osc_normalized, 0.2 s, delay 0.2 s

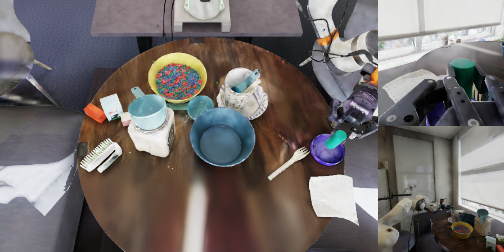R 776 333 84, 76 -65 0, -65 -76 -1, 29. Camera 1109 -60 798, -45 0 -89, -1 100 0

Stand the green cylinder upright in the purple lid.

[0.000, -0.001, -0.003, -0.008, 0.001, -0.003, 1.00]
